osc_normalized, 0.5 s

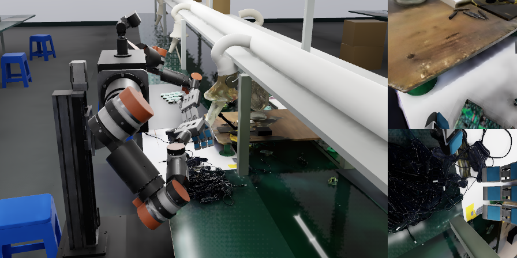R 273 -84 114, 29 -1 -96, -77 -59 -23, 53, tips -100 -59 140, -108 -125 141, -84 -144 139, -57 -160 136. L 376 436 58, 64 6 -77, 9 -100 -1, 137, tips -103 38 147, -153 199 131, -123 215 130, -91 228 130. Camera 42 -1768 838, 13 93 -34, 99 -14 0

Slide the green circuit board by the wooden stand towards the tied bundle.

[0.000, 0.000, 0.000, 0.000, 0.000, 0.000, 0.24, 0.000, 0.000, 0.000, 0.000, 0.000, 0.000, 0.000, 0.000, 0.000, 0.000, 0.000, 0.000, -0.011, 0.006, -0.021, 0.000, 0.000, 0.000, -0.94, 0.000, 0.000, 0.000, 0.000, 0.000, 0.000, 0.000, 0.000, 0.000, 0.000, 0.000, 0.000]
